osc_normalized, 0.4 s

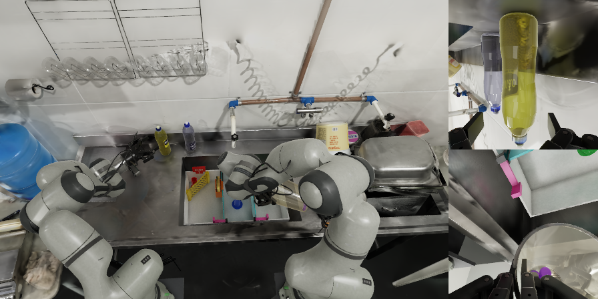R 361 -232 102, -25 -65 -71, 94 -35 -1, 8. L 699 339 140, 65 -76 0, 76 65 -1, 86. Camera -122 16 1250, 56 -3 -83, -5 -100 0

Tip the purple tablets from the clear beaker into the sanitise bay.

[0.033, -0.043, -0.157, -0.214, 0.112, 0.015, 1.00, 0.000, 0.000, 0.000, 0.000, 0.000, 0.000, -0.95]
